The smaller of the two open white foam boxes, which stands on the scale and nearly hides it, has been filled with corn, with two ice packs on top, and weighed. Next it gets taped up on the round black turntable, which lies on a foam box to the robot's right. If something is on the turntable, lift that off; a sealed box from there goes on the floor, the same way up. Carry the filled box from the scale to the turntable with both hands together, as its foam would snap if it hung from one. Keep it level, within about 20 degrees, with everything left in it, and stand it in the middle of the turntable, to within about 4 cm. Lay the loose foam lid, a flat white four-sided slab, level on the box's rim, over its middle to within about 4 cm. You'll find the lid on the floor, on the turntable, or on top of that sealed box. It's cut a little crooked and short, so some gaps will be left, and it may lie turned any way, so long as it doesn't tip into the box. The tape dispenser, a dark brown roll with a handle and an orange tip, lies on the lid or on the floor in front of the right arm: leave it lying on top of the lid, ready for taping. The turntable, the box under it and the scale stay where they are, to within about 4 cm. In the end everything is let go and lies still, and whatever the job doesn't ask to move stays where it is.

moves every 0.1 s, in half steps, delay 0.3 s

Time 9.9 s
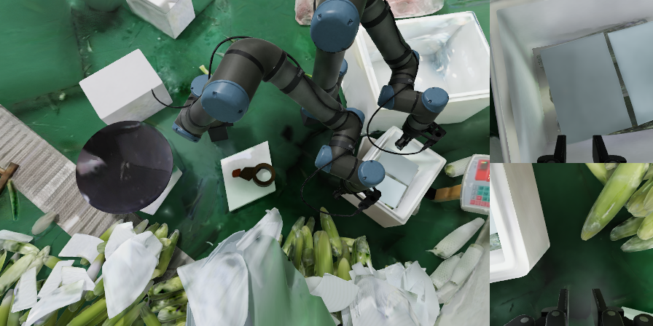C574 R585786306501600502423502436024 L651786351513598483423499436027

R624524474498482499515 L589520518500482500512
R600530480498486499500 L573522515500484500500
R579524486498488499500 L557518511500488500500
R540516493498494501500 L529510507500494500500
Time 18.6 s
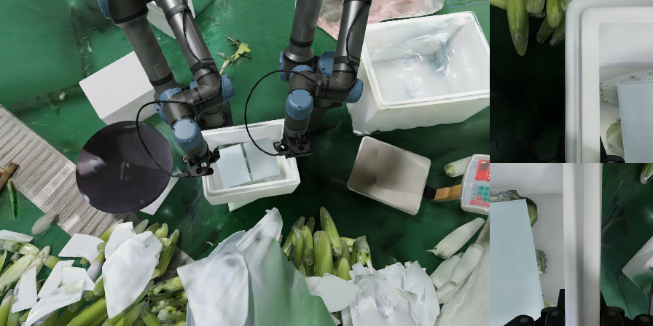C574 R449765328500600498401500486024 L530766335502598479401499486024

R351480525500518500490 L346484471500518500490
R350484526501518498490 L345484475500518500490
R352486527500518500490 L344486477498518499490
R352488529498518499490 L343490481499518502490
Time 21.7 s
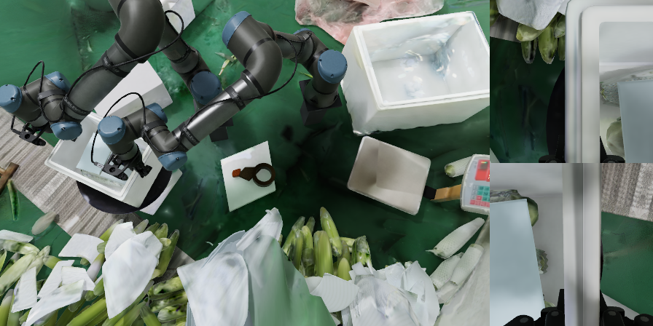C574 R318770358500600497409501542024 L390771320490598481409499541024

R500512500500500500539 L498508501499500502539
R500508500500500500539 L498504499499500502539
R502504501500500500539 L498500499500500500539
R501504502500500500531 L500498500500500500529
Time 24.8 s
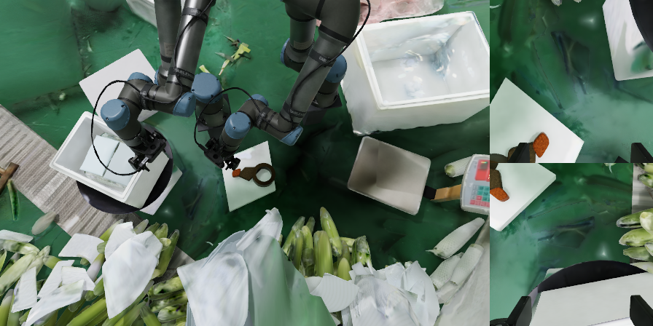C574 R411763329510598483449490414087 L465788338467594489426481564087

R606626479493438496500 L599584533502510507500
R601628484495440494500 L597582533504510507500
R600630488495440494500 L597582533504510507500
R595636495495438494500 L597584533505512506500
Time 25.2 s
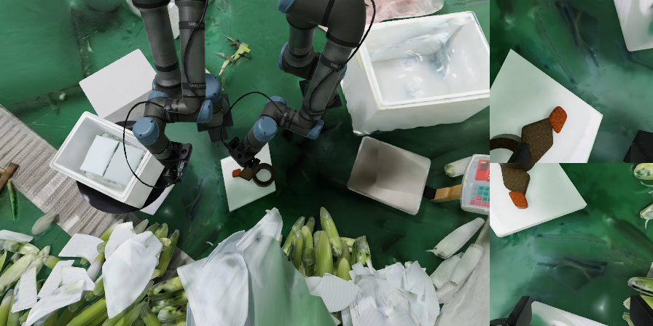C574 R432783323519597482487484402087 L484803344462592493432477569087

R592640500494438492500 L598586535503512505500
R580644511493438489500 L600586536503512505500
R572646519493438488500 L600586536504512507500
R552646530493444488500 L588592533504510507500
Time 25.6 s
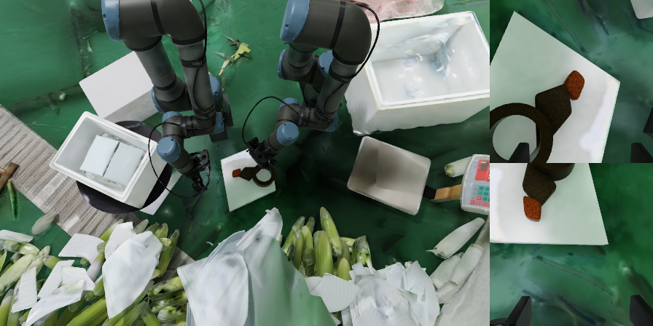C574 R449807321528595488524480405087 L502818349458591497438473573087

R539646530493452488500 L575596529505508506500
R518618522496472493500 L542590519
R507592511499488498500 L518578510
R499544502 L501546502
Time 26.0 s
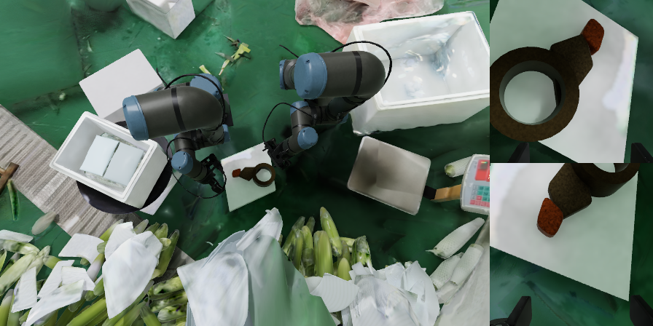C574 R461830323538593495553474419087 L517832354455589502444470577087

R500520500 L499520502
hold
hold
hold
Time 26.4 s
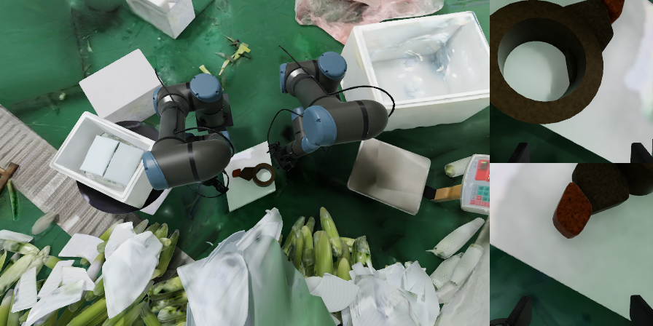C574 R463848326541591498561471426087 L522846356454589504445469578087

hold
R512508501 L494514507
R524514503499500498500 L488528511
R521534506 L489546509
R509546505 L494552505
R503554503 L496552501
R505548504 L494546500
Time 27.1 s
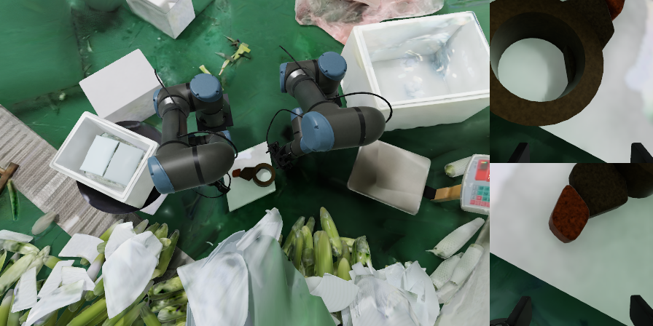C574 R465850326541591497561470427087 L521849357454589504445469578087

R511532505 L488528499
R515516506 L484516499
R515504505 L482502499
R512502503 L485500500
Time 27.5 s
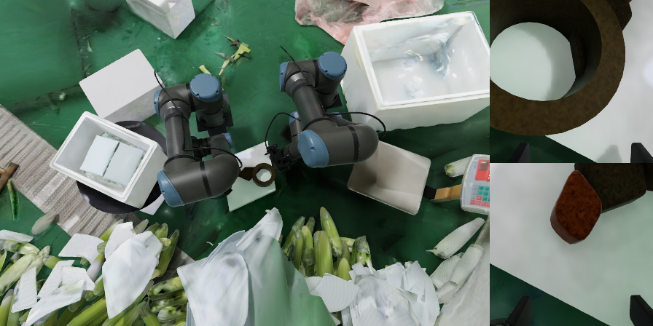C574 R466857326542591497561470427087 L521857357454589504445469578087

R507500504 L490498499
R505500504 L494498500
R505500504 L494498498
R505500504 L496498499
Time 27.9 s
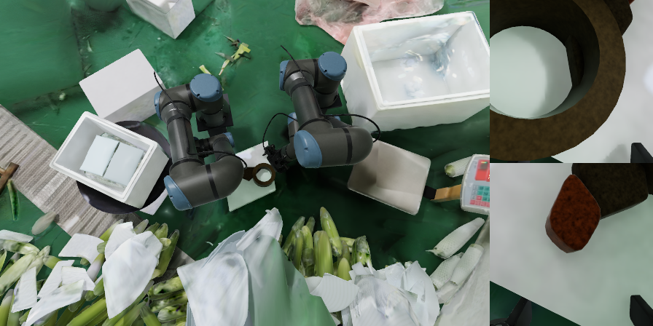C574 R469859327542591497561470427087 L518859357454589504445469577088

R503500505 L496498499
R503500505 L496498499
R503500505 L496498499
R503500505 L496498499
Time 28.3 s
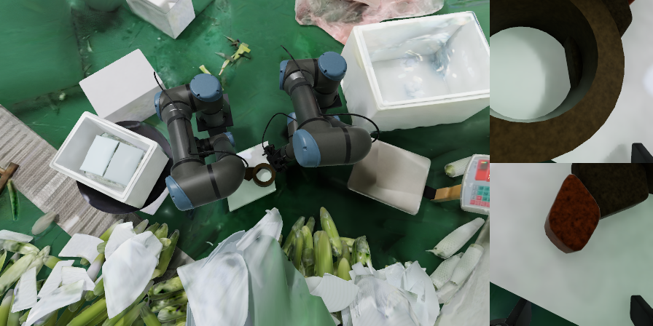C574 R469859327541591497561470427087 L518859357455589504445469577088

R503500505 L496498499
R503500505 L496498499
R503500505 L496498499
R503500505 L496498499
R503500505 L496498499
R503500505 L496498499
R503500505 L496498499
R503484505 L496484499
R503470505 L496468499
R503456503 L496456499
R504456501 L496456499
R504470501 L496472499
R504486501 L496486499
R504498501 L496498499
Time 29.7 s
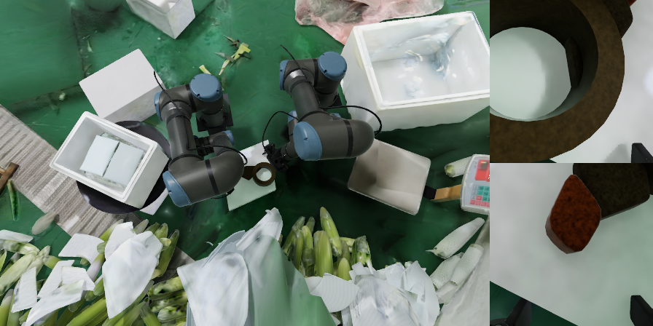C574 R469855327541591497561470427087 L518855357455589504445469577088

R504498501 L496498501
R504498501 L496498499
R504498501 L496498499
R504498501 L496498499
R504498501 L496498499
R504498501 L496498499
R504498501 L496498499
R504498501 L496498499
R504498501 L496498499
R504498501 L496498499
R504478501 L496476499
R504456501 L496456499
R501428496 L493430496
R496418493 L490420493499498504500
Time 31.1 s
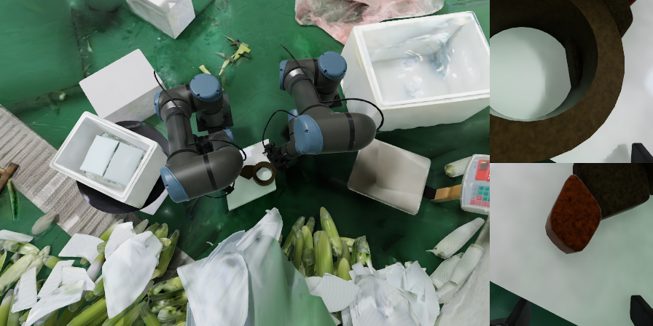C574 R469851327541591497561470427087 L518851357455589504445469577088

R487400481 L478400483
R480392475 L472390475
R471382472 L465382469498502499500
R468384476499502498500 L464384468498504501500
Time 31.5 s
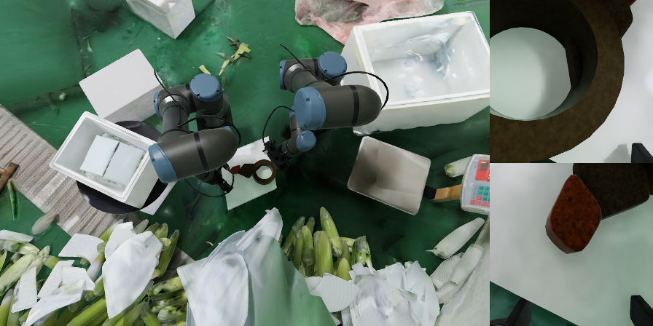C574 R468840326541591498561471426087 L517839356454589504444468577088

R460382480499506498500 L459384469498508501500
R457384483499508498500 L459386469499508502500
R451386490500510500500 L455386470500512500500
R450388492500512500500 L455388470500512500500
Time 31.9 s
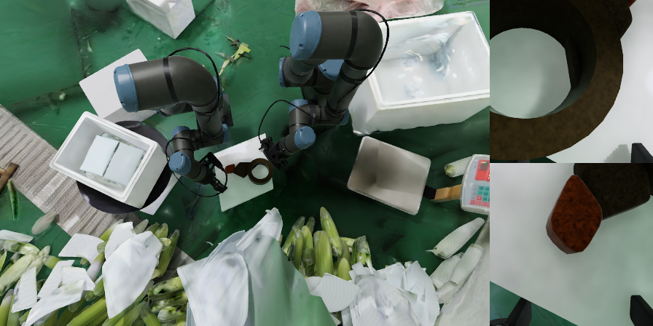C574 R462819322541591497560471426087 L511819351454589504445469578088

R445390496500514500500 L450390471499516502500
R442390497499516498500 L448390472499516502500
R439394503499516498500 L443392473499518502500
R436396504499518498500 L443394473499518502500
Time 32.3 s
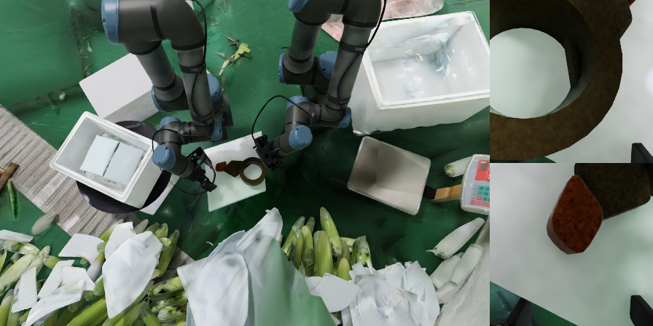C574 R454802320541591495556471423087 L505801347455589507450469581088

R433398507499518498500 L439398474499520502500
R429398508498520499500 L435400474499520502500
R424404511500520500500 L428404476499520502500
R423408513500520500500 L425410478499520502500
